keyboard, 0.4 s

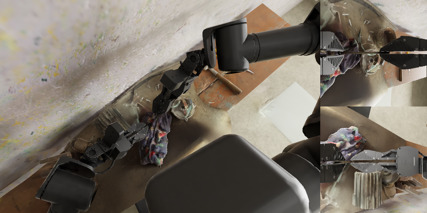R -12 632 180, -46 77 -44, -69 0 72, 4. L -67 700 127, 54 66 52, 69 0 -72, 8. Camera 839, 0 95 30, 100 0 0

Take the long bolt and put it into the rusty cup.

R> f1 x4 L> z32
